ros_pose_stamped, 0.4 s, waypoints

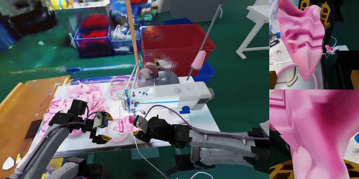R 153 0 260, 41 71 -57, 87 -50 0, 28. L 154 132 301, -4 -86 -52, -100 4 1, 89. Camera -91 11 907, 62 -3 -78, -8 -100 -3
right_pose: {position: {x: 0.1527, y: -0.0003, z: 0.2604}, orientation: {x: -0.767, y: -0.444, z: -0.402, w: 0.231}}
right_gripper: {position: 0.0280}
left_pose: {position: {x: 0.1540, y: 0.1317, z: 0.3006}, orientation: {x: 0.603, y: -0.628, z: 0.339, w: 0.357}}
left_gripper: {position: 0.0894}

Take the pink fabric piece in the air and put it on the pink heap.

right_pose: {position: {x: 0.1527, y: -0.0003, z: 0.2603}, orientation: {x: -0.766, y: -0.445, z: -0.403, w: 0.231}}
right_gripper: {position: 0.0000}
left_pose: {position: {x: 0.1638, y: 0.1036, z: 0.2722}, orientation: {x: 0.644, y: -0.595, z: 0.347, w: 0.333}}
left_gripper: {position: 0.0899}
